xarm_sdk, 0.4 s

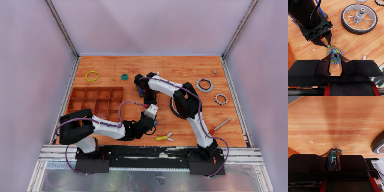R 258 -7 25, -9 -4 -99, 4 -100 4, 11. L 191 -14 65, 78 -45 -44, -50 -87 -1, 20. Camera -181 8 936, 51 3 -86, 2 -100 -2
right.set_servo_cartesian([258.0, -7.4, 24.7, 177.8, 5.4, 2.4])
right.set_gripper_position(105)
left.set_servo_cartesian([191.3, -14.1, 64.6, -178.5, -63.6, -31.4])
left.set_gripper_position(197)

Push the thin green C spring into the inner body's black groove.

right.set_servo_cartesian([255.6, -7.1, 26.4, 177.7, 5.4, 2.7])
right.set_gripper_position(0)
left.set_servo_cartesian([192.8, -12.7, 64.1, -178.2, -63.5, -31.5])
left.set_gripper_position(0)
